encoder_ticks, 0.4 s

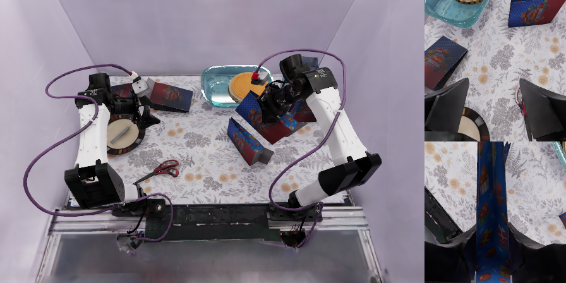R joints 19 86 99 -78 -23 -32, 265 -159 276, 24 48 -84, 85 -53 -6, 35. L joints 14 74 73 -64 61 63, 282 235 262, 41 -80 -44, -90 -44 -3, 79. Camera -220 27 942, 49 0 -87, 2 -100 1
2270,3024,3177,1160,1791,1682,35,2202,2891,2881,1324,2742,2769,79

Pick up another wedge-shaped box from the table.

2348,2942,3171,1208,1696,1676,0,2083,2853,2921,1262,2807,2749,72
